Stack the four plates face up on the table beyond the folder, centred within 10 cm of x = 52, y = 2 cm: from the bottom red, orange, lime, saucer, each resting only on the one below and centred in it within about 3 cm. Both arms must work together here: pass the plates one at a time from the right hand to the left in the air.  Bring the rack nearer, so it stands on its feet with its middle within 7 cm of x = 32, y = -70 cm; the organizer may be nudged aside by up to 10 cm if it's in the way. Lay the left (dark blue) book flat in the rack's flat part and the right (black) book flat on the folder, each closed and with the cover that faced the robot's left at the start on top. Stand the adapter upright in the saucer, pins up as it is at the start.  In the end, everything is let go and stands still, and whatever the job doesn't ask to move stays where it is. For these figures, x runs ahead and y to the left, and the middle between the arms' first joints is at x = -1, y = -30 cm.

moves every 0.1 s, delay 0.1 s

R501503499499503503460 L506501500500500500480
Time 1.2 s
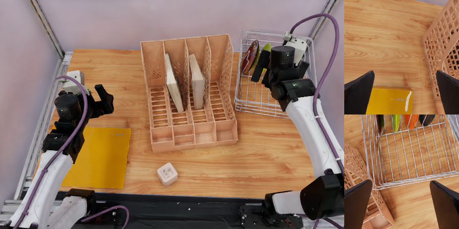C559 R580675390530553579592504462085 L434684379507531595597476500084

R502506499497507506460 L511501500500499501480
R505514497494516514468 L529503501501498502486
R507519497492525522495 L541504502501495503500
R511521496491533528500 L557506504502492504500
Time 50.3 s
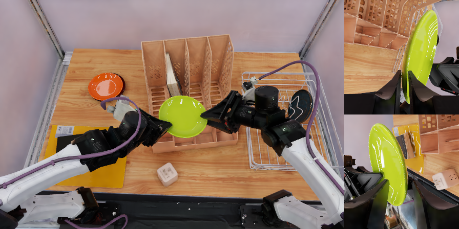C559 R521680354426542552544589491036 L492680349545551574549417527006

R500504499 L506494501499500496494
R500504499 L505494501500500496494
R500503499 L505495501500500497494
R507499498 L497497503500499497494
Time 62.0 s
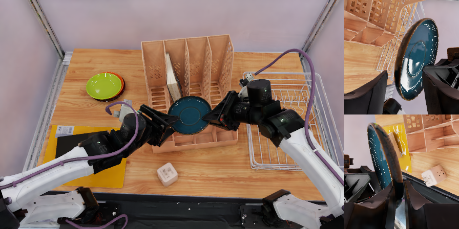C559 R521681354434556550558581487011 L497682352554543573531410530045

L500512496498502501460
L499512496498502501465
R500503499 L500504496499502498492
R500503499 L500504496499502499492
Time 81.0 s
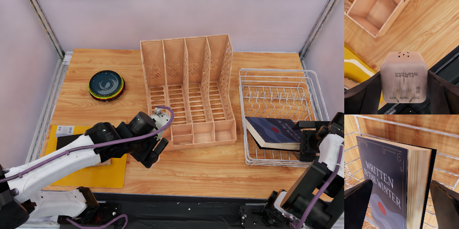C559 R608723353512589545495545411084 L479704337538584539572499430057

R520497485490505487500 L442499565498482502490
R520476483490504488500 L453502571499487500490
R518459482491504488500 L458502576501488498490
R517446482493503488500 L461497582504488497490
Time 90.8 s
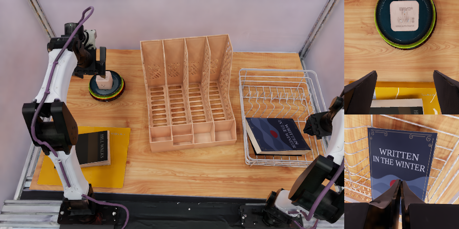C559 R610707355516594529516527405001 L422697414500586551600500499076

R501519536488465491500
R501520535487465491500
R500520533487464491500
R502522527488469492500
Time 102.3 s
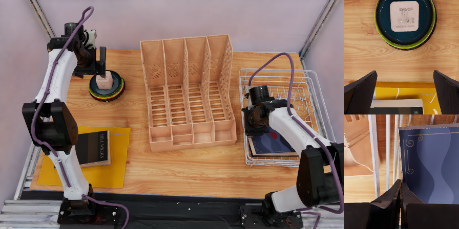C559 R566726362497594534600503501000 L422697414500586551600500499076

R509508497497500496500
R508508497497500497500
R507508497497500497500
R505506497
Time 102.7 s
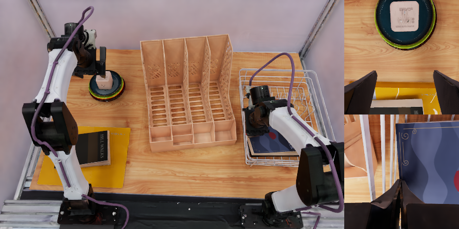C559 R567727363499594533600501501000 L422697414500586551600500499076

R503503497
R501502497
R500501498
hold
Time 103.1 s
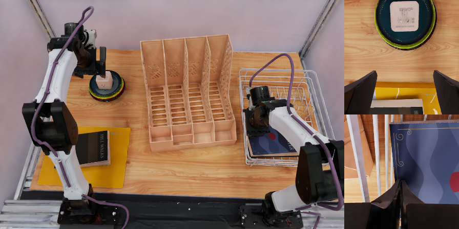C559 R568728362500595532600500501000 L422697414500586551600500499076

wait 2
R500491498
R501482498
R504460496
R506439495
R514420496502500501540
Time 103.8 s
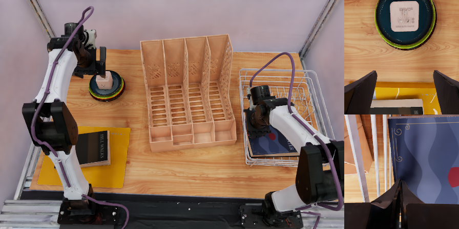C559 R569725361501595530600499500000 L422697414500586551600500499076

R520415491502500501540
R526423484498499501540
R527433478495498501540
R519451478494496501540
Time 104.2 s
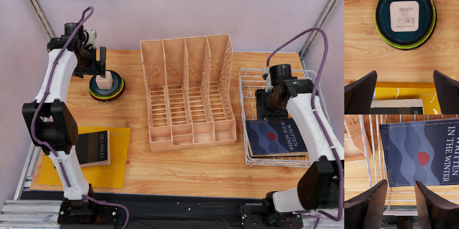C559 R576700364503593537600498497048 L422697414500586551600500499076

R511466480494496502530
R502485484494495502508
R497494488495496503500
R495497493497497503500
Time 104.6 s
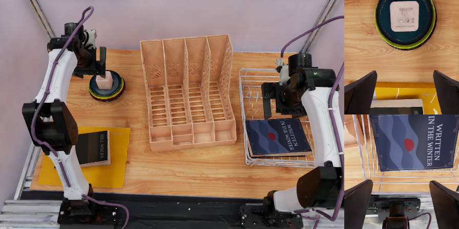C559 R582690361504594535600497498084 L422697414500586551600500499076

R495496496498498503500
R495495498499499503500
R495495499500499503500
R496495500
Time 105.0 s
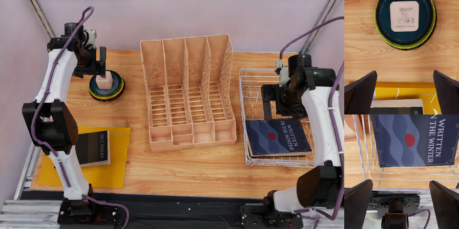C559 R581690359502595531600498499084 L422697414500586551600500499076

R497496500
R499497500
hold
hold
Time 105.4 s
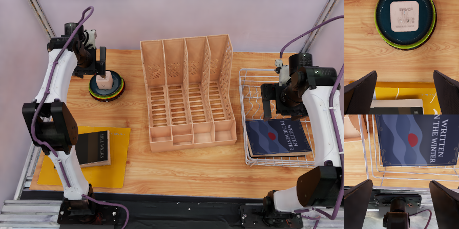C559 R580689359500595532600500500084 L422697414500586551600500499076

hold
hold
hold
hold
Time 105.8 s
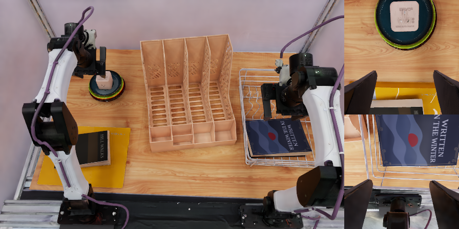C559 R580689359500595532600500500084 L422697414500586551600500499076

hold
hold
hold
hold
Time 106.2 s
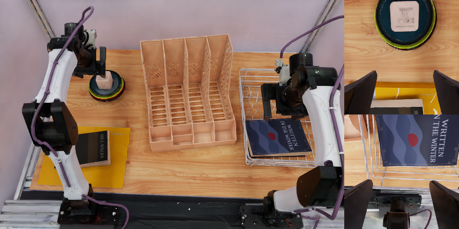C559 R580689359500595532600500500084 L422697414500586551600500499076

hold
hold
hold
hold
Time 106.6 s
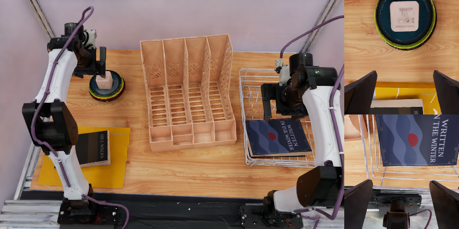C559 R580689359500595532600500500084 L422697414500586551600500499076

done
